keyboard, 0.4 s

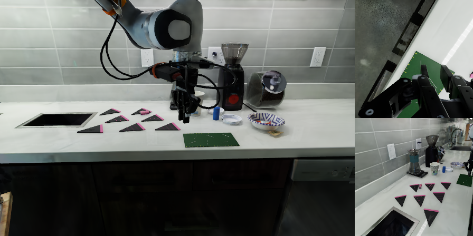R 22 246 603, -3 100 0, -54 -1 84, 24. Camera 351, 0 38 93, 100 0 0

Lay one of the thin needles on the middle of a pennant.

> d6 f7 w3 x1
